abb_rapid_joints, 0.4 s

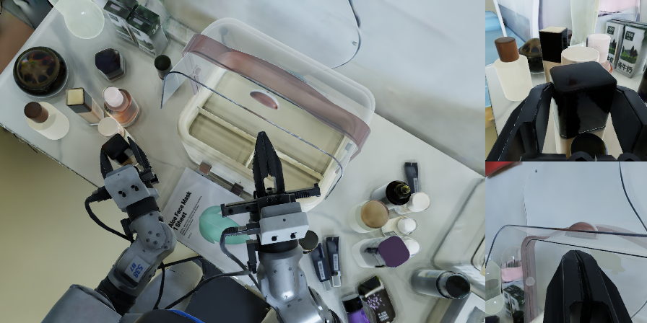R joints -46 -10 29 -39 34 33 -23, 292 72 326, 70 64 32, 67 -74 -1, 0. L joints 12 6 -3 -33 -6 12 65, 203 290 103, 53 85 -9, 85 -53 -1, 42. Camera 164 17 863, 17 11 -98, 54 -84 0
T_ROB_R: MoveAbsJ [-45.7,-10.0,28.9,-38.9,33.8,32.7,-23.1], vmax, fine, tool0;
T_ROB_R: g_MoveTo 0.0;
T_ROB_L: MoveAbsJ [11.6,6.5,-3.3,-33.4,-6.2,11.6,65.0], vmax, fine, tool0;
T_ROB_L: g_MoveTo 42.2;

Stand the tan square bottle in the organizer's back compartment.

T_ROB_R: MoveAbsJ [-40.1,-13.5,30.7,-44.2,32.7,31.0,-22.5], vmax, fine, tool0;
T_ROB_L: MoveAbsJ [10.1,6.8,-3.6,-41.0,-6.6,20.1,66.6], vmax, fine, tool0;
T_ROB_L: g_MoveTo 28.0;
